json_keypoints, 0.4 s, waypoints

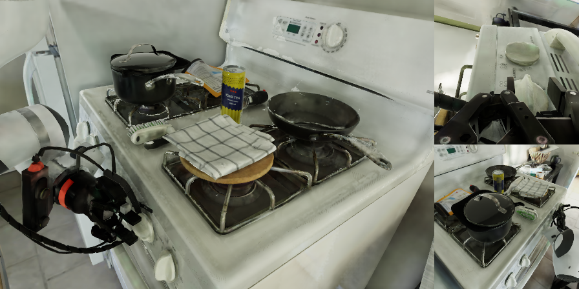R 336 -17 -55, 32 -94 -11, -23 3 -97, 44. Camera 228 -377 351, 54 65 -53, 79 -62 4
{"arm": {"points": [297.7, 96.4, -42.2, 343.6, -17.6, -24.2, 328.7, -15.5, -86.2]}}

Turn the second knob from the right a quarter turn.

{"arm": {"points": [268.1, 113.8, -22.2, 316.3, -0.2, 5.4, 298.1, 2.3, -74.5]}}
